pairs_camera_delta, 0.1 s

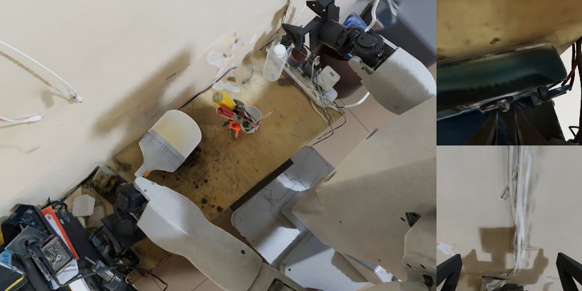R 209 -340 876, -65 -59 48, 72 -68 14, 89. L -263 271 872, -35 77 54, 72 59 -37, 16. Camera 970, 0 -20 -98

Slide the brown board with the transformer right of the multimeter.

R: grip=+1 | L: position x=+0 y=-1 z=-2 rotation rx=-0.2 ry=-0.8 rz=+0.0 grip=+2
